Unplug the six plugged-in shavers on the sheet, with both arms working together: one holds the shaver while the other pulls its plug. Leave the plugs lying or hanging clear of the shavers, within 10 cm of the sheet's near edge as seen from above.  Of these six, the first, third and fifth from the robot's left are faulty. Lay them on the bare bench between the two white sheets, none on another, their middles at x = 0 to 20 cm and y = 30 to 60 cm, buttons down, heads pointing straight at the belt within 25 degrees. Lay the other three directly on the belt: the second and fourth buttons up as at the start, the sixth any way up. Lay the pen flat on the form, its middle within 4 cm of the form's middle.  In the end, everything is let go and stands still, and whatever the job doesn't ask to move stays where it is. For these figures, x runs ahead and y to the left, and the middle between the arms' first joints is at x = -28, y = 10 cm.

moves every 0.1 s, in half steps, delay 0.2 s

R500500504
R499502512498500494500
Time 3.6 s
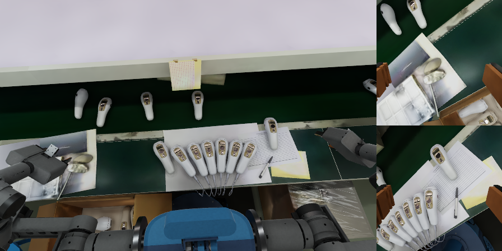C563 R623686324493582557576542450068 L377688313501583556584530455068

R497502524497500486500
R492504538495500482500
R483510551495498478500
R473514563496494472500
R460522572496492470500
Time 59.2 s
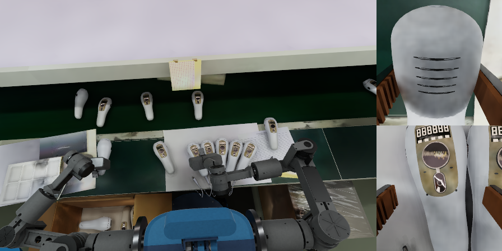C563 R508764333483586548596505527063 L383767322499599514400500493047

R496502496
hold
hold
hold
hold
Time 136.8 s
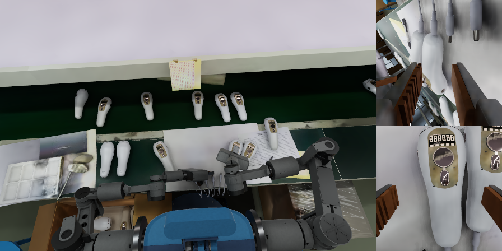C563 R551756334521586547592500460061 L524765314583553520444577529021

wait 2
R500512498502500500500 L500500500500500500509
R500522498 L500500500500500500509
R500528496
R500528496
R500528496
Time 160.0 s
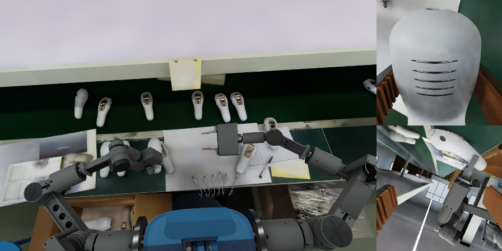C563 R511723339405531507505538408063 L455753319534594503409534475047

hold
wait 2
L488510501502502504490
L457530510507508516490
L423548516512514529490
L403556519514516537490
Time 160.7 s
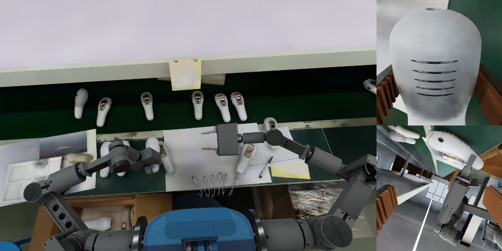C563 R511723339405531507505538408063 L451755321528596506407529479047

L401550519514516539490
L417536514512514533490
L447520509507508520490
L482508503502502508490
hold
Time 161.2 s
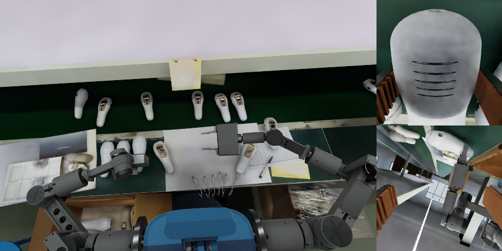C563 R511723339405531507505538408063 L429767325500599514400501494047

hold
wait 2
R500502494502498498500
R503510478505490488500
R508520462509480476500
R518532455516476467500
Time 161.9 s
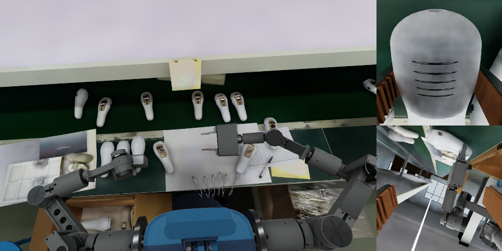C563 R511724337406534505509539408063 L428767324499599514400500494047

R534544460520476459500
R553548475523478451500
R570548494525484445500
R579538514527492445500
R583526529527498449500
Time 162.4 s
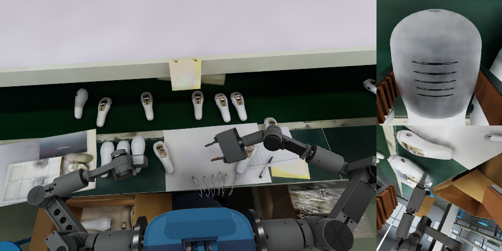C563 R522736328428570496545542421063 L428767324499599514400500494047

R576512536524502457500
R560502533520504467500
R537496522513502481500
R514498509504500494500
hold
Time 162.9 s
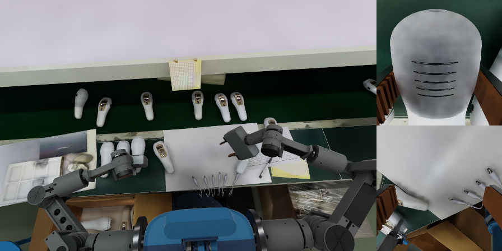C563 R540739336457589512559538428063 L428767324499599514400500494047

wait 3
R504508498500500496500
R516528495503496486500
R534550492503492476500
R549568489504490466500
R559576487506488458500
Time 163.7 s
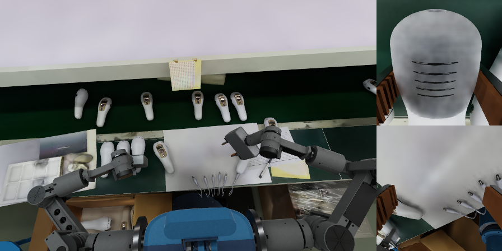C563 R544745335466593513564533431063 L428767324499599514400500494047

R565572489510486455500
R566562494515484453500
R562550497514484455500
R552534501516486459500
R542520500520488463500
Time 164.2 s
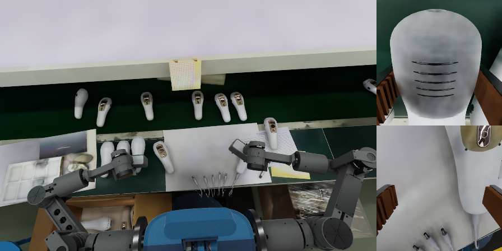C563 R562763333506597522582508443063 L428767324499599514400500494047

R530508502520490469500
R520498501519492477500
R514494499517494483500
R508494498513496489500
R502496498506498494500
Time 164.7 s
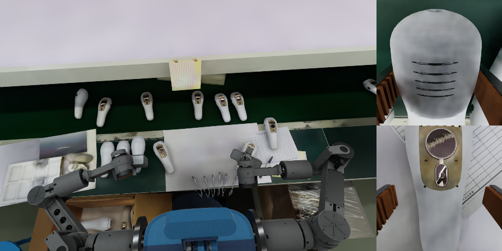C563 R570765334529587540587494450063 L428767324499599514400500494047

hold
hold
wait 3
R498508498 L500504500
R494518494 L500510500
R493520490 L500514500
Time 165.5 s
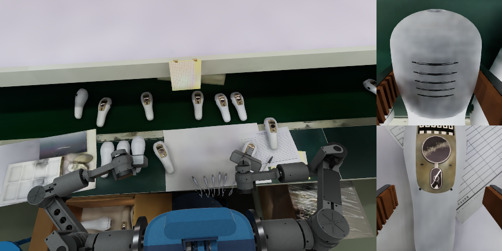C563 R570765333531585543587493451063 L428767325499599514400500494047

R493520490 L500514498
R492518492 L500512500
R496512496 L500508500
R498510498500498498500 L500506500
R496512496 L500506500
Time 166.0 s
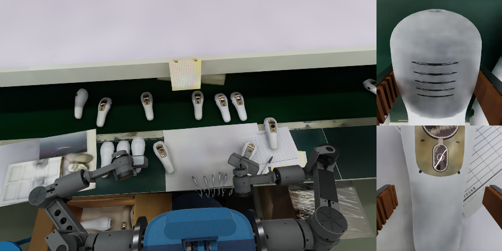C563 R569769331531585543587493451063 L428770325498599514400499494047

R496512496 L500508500
R500512500 L500508500
R502512502 L502506500
R502510502 L502506500
R502508502 L500508500
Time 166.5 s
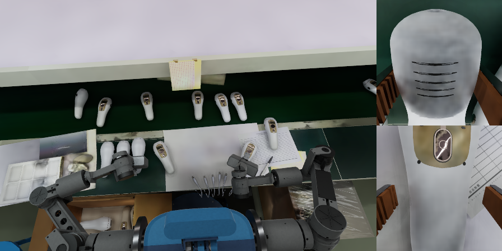C563 R568772331531585543587493452063 L428772325498599514400499494047

R502508504 L500506500
R502508504 L500504500
R502506502 L500506500
R502506502 L500506500
R502506502 L500504500
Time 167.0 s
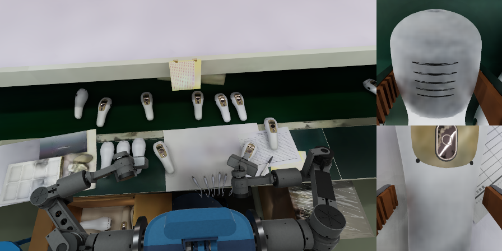C563 R569774332531585543587493452063 L428774325498599514400499494047

R502504502 L500504500
R502504502 L500504500
R502504502 L500504500
R502504502 L502504500
R502504502 L502504500
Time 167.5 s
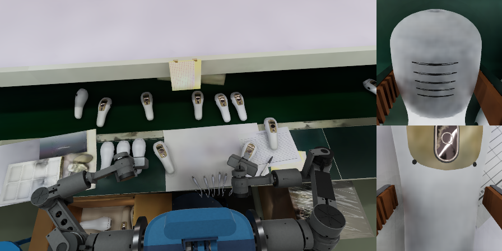C563 R569776332531585543587493452063 L428775325498599514400499494047

R502504502 L500504500
R502504502 L500504500
R500504502 L500504500
R500504502
R502504502 L500504500
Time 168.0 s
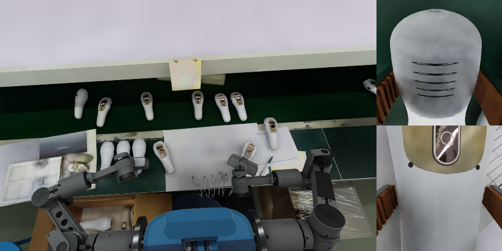C563 R570777333531585543587493451063 L428776325498599514400499494047

R502504502 L500504500
hold
hold
hold
hold
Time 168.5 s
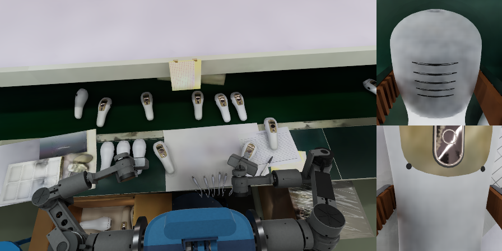C563 R570777333531585543587493452063 L428776325498599514400499494047

hold
R500500500500500500460 L500500500500500500514
R500500500500500500460 L500500500500500500514
R500500500500500500460 L500500500500500500507
R500500500500500500460
R500500500500500500460
hold
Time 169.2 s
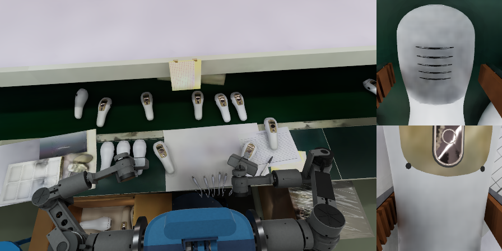C563 R570777333531585543587493452050 L428776325498599515400499494061

R500490500 L500488500
R500478500 L500476500
R500472500 L500472500
R502472502 L500474500
R500474502 L500474500
R500474500 L500472500
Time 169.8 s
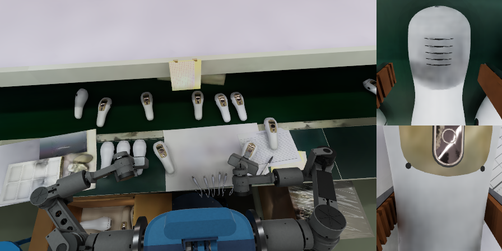C563 R570773333531585543587492452050 L428772324499599514400500494061

R500472500 L500472500
R500474502 L500474500
R500474502 L500474500
R500474500 L500474500
R500474500 L500474500
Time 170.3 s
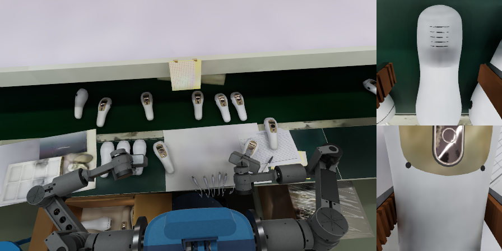C563 R570766333531585543587492452050 L428764324499599514400500494061

R500474500 L500474500
R502486502 L500486500
R500496502
hold
hold
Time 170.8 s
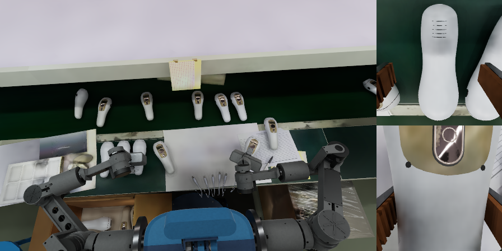C563 R570761333531585543587492452050 L428760325499599514400500493061

R473500509500492500490
R412500525500476502490
R368498529500464502490
R391496518500470500490
R454498507502488500490
R488498499
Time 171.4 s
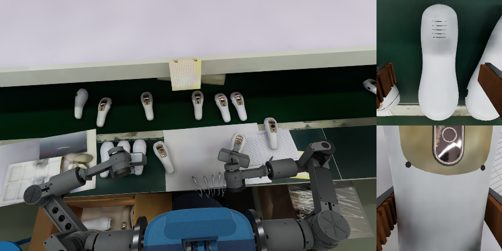C563 R549761338521585548595492471050 L428760324499599514400500494061

hold
hold
hold
L520500509504502494500
L575500528511506485500
L630496541516508473500
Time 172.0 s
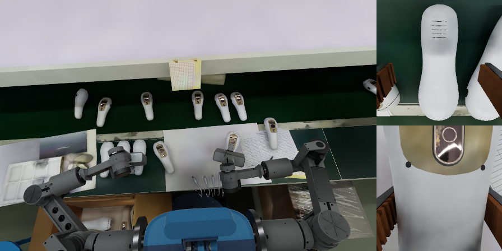C563 R548761339521585549596493472050 L430760325501599515400501494061

L660490539518512467500
L651486524516512469500
L600490509509508478500
L538496502502504492500
L508498500
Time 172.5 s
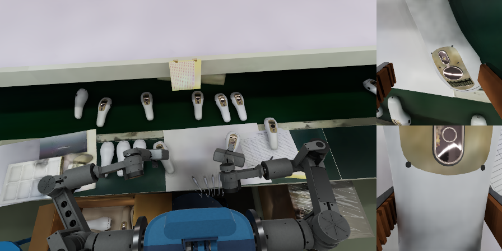C563 R548761339521585549596493472050 L465757334527592528404527505061

hold
hold
hold
L514506503502502496500
L554518505505504486500
L606530500507508474500
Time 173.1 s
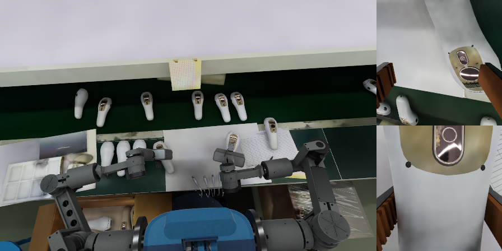C563 R548761339521585549596493472050 L467757334529592528404528506061

L649536486510514464500
L676528464508518456500
L690512438507522450500
L681492418505522450500
L655474412501520454500
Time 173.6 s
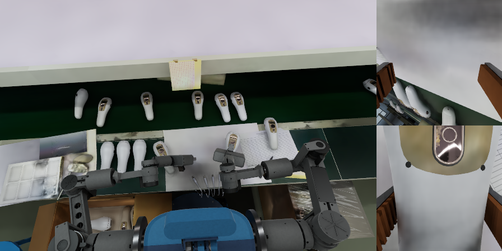C563 R548761339521585549596493472050 L507764328562573529422559521061

L616468422500516462500
L567476450499510478500
L525492479498504492500
L504500496
hold
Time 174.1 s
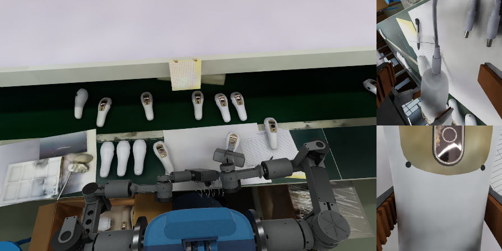C563 R548761339521585549596493472050 L533759312583552520444578529061

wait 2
L512506509502500500500
L539522522506500500500
L559534525506500498500
L549526515504500498500
L522510503
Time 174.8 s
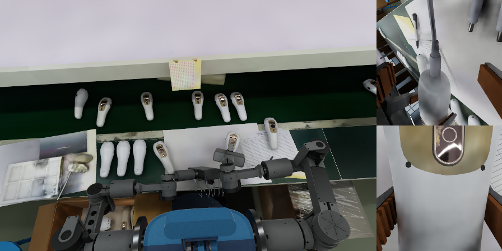C563 R548761339521585549596493472050 L540763316583551522444577531061

L504500498
L500500500
hold
hold
L500500500500500500460
L500500500500500500460
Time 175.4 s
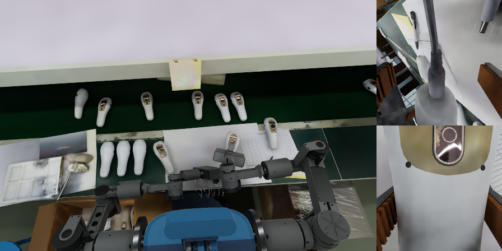C563 R548761339521585549596493472050 L543764317583551522445577532061

L500500500500500500466
L500500500500500500476
L500500500500500500492
L500500500500500500492
L500500500500500500492
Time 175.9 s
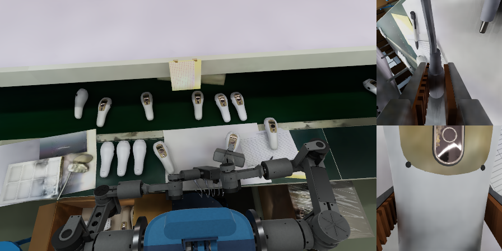C563 R548761339521585549596493472050 L543764317583551522444577532009

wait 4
L497504488
L490508463
L488508461
R504498504 L495504478
L498502496
hold
hold
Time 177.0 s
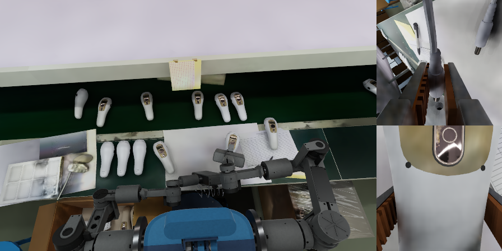C563 R548761338521585549596493472050 L542765311583550522445577533009

hold
R502502506
R505506520496498500490
R512510539492494498490
R521512557492492498490
R528514574492490500490
R539512588492490500490
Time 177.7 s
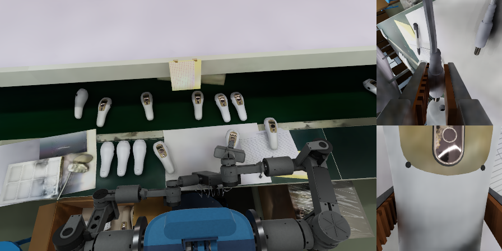C563 R550763346520587546597490477050 L542765311583550522445577533009

R549506601494490502490
R556498607498488504490
R566490610502488504490
R574482606504490502490
R579478600508490502490
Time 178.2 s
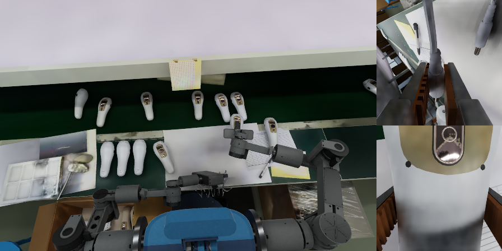C563 R564764374512589545599491490050 L542765311583550522445577533009

R575474588510492503490
R566474572508494502490
R553478553506496502490
R532486530504498500490
R511496511
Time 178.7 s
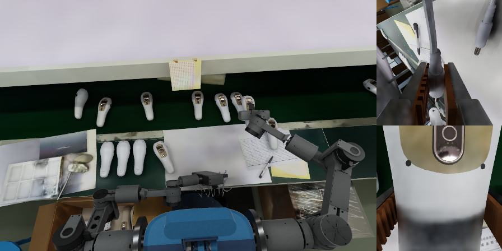C563 R582757396507585552600493497050 L542765311583550522445577533009

hold
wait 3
R502504506
R505514518500498502490
R510528533498494502490
R518538545496494502490
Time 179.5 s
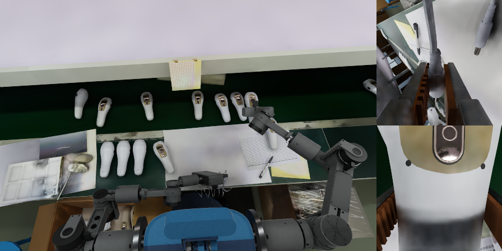C563 R584757399507585553600494498050 L542765311583550522445577533009

R523542551498494502490
R527542552500494500490
R532540546500494500490
R532534540502496500490
R524524529
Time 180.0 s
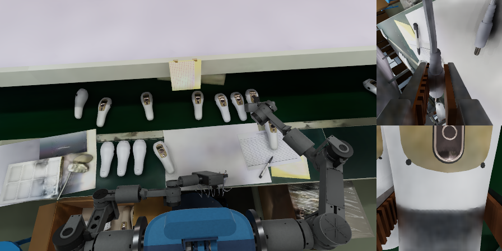C563 R592768412503586552600493505050 L542766311583550522445577533009

R515514517502498500490
R504506506
hold
hold
hold
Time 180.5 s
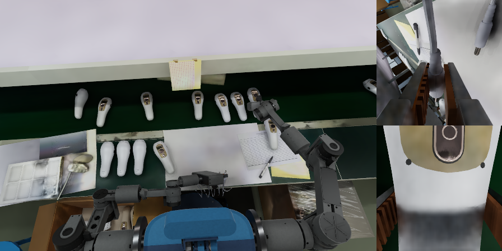C563 R596772417502585553600493506050 L542766311583550522445577533009

hold
R500502500 L508506500500500508492
R500506500 L518512501499502516492
R500508500 L522512501499504518492
R500506500 L522510501499504518492
R500506500 L520510499499502516492
